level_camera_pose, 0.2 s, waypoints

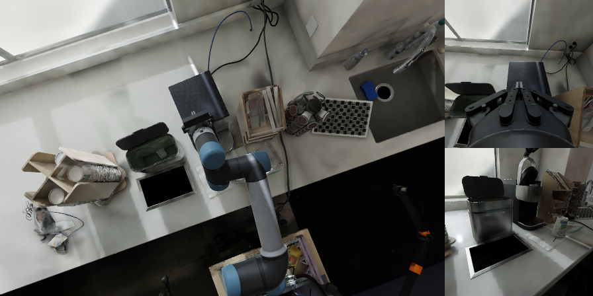R -108 1063 249, -28 73 63, 92 0 40, 1. Camera 1531, 0 99 11, 100 0 0
R473766312472573563592500540001

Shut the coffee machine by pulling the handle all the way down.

R477766305470567568591500540000
